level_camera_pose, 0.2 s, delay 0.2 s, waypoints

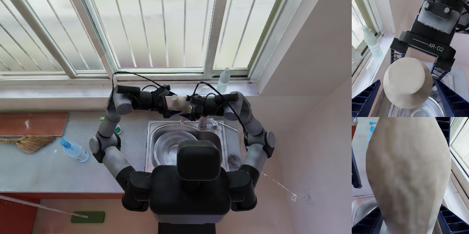R 15 949 537, -83 49 25, 19 -18 97, 73. L -7 886 528, 87 45 21, 21 5 -98, 91. Camera 1575, -2 89 45, 100 2 0
R504737384417549525519482597073 L498721382587545521521505402091

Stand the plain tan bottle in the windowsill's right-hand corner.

R520740391419547535530482594033 L483717381587545522522505403092
